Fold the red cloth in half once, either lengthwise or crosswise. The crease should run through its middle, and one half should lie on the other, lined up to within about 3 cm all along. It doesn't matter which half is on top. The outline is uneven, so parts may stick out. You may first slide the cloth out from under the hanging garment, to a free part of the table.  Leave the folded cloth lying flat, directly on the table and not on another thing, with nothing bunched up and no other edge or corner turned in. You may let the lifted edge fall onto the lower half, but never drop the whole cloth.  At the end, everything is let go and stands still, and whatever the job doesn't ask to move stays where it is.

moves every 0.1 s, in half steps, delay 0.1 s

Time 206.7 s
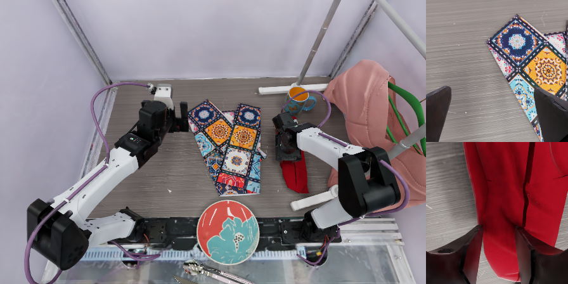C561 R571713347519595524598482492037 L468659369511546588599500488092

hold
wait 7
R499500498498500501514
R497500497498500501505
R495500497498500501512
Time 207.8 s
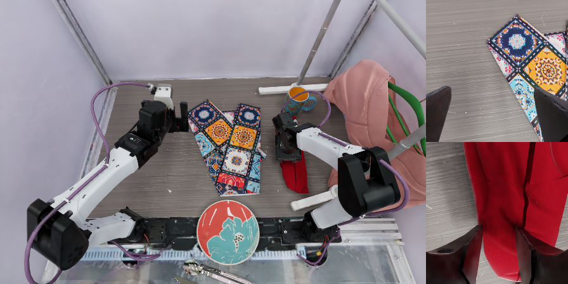C561 R571713347519595523598482492046 L468659369511546588599500488092

R494498500
R494492500500500500506
R496484501
R494460502
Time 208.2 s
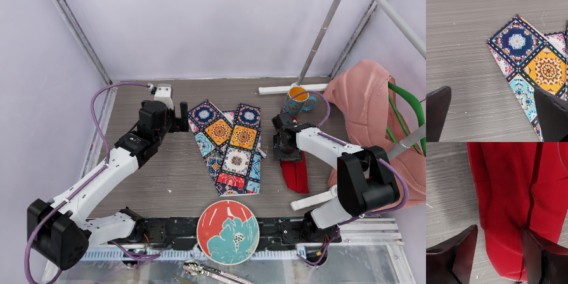C561 R571714346519596523598482492050 L468659369511546588599500488092

R492436502
R485414505510500499500
R478400509521498500500
R473392508536498502500
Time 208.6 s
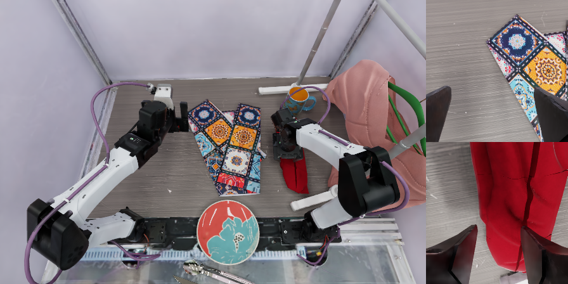C561 R569707346519596522598482495050 L468659369511546588599500488092

R474386512544500501500
R475384516552502501500
R477384520554502500500
R478384523556504500500
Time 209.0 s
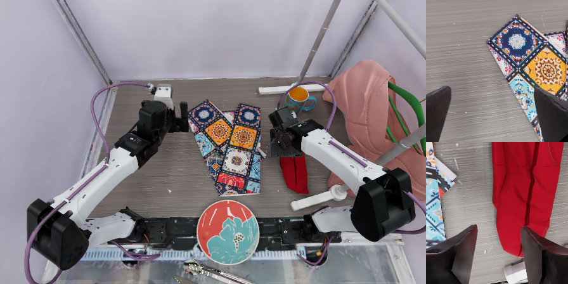C561 R563693346515591540599485497050 L468659369511546588599500488092

R478382525557504502500
R488408524544506501500
R499432523534510502500
R505454524523512501500
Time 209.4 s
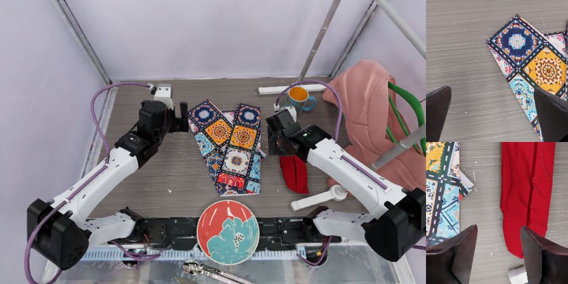C561 R560683347513583555599485498050 L468659369511546588599500488092

R504462522520510502500
R502462520518508503500
R499464519518508503500
R499466517518506503500
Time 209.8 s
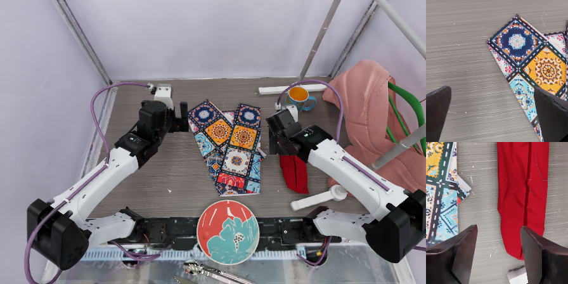C561 R560682349515581556599485495050 L468659369511546588599500488092

R500474513514504504500
R498484509509502503500
R498492507
R497498505
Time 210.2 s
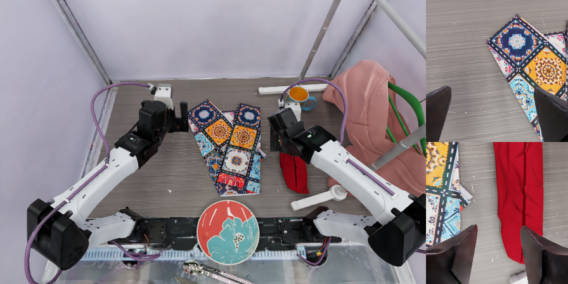C561 R560678350516578561599486492050 L468659369511546588599500488092

hold
hold
hold
hold
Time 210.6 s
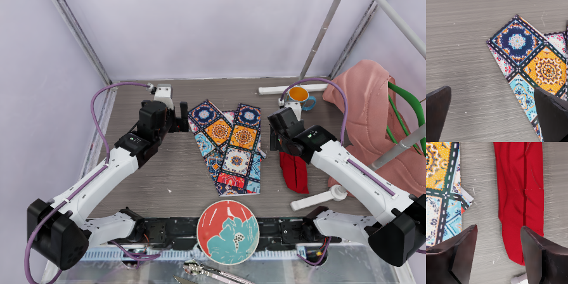C561 R560678351515577561599487492050 L468659369511546588599500488092

hold
hold
hold
hold
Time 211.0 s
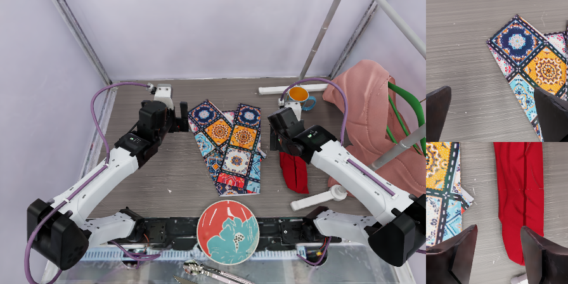C561 R560678351515577561599487492050 L468659369511546588599500488092

hold
hold
hold
hold
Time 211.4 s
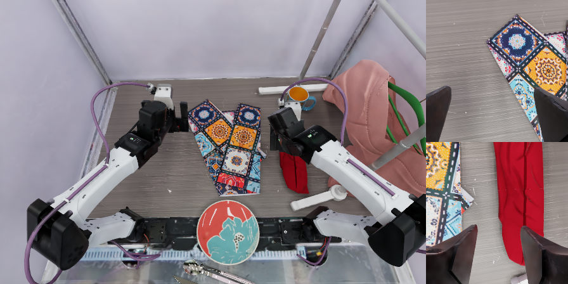C561 R560678351515577561599487492050 L468659369511546588599500488092

hold
hold
hold
hold
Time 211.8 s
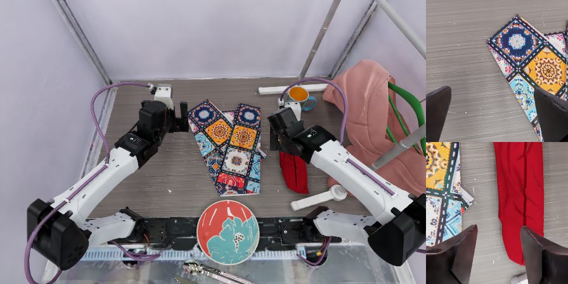C561 R560678351515578561599486492050 L468659369511546588599500488092

done
